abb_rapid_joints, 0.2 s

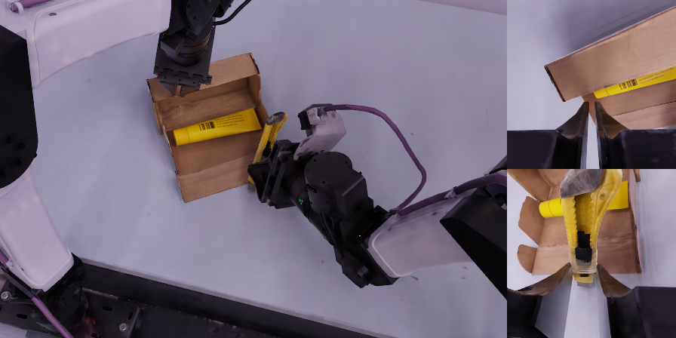R joints 56 114 42 54 10 30, 279 92 55, 67 68 -29, 55 -72 -42, 25. L joints -20 99 77 -51 -24 -23, 350 244 123, 40 29 -87, 19 -95 -23, 7. Camera -112 3 723, 49 13 -86, 25 -97 0
T_ROB_R: MoveAbsJ [55.9,113.6,42.2,53.9,10.2,29.6], vmax, fine, tool0;
T_ROB_R: g_MoveTo 24.6;
T_ROB_L: MoveAbsJ [-19.6,99.3,77.4,-50.7,-23.8,-23.4], vmax, fine, tool0;
T_ROB_L: g_MoveTo 7.1;

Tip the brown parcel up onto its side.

T_ROB_R: MoveAbsJ [58.1,106.2,35.4,55.2,12.3,29.8], vmax, fine, tool0;
T_ROB_R: g_MoveTo 0.0;
T_ROB_L: MoveAbsJ [-22.8,100.7,81.3,-54.9,-22.2,-12.3], vmax, fine, tool0;
T_ROB_L: g_MoveTo 14.5;
